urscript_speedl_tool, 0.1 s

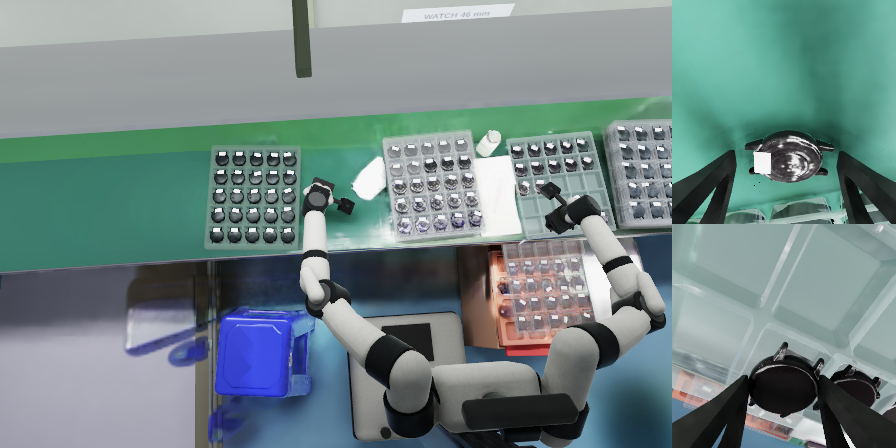R 676 1355 330, 0 100 0, 84 0 54, 45. L -65 1373 400, -13 99 5, -35 0 -94, 68. Camera 1391, 0 97 23, 100 0 0

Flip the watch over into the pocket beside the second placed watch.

speedl(in_tool([-0.004, 0.000, 0.001, 0.00, 0.00, 0.00]), a=5) # right
rq_move(154) # right
speedl(in_tool([0.000, 0.000, 0.000, 0.00, 0.00, 0.00]), a=5) # left
rq_move(67) # left
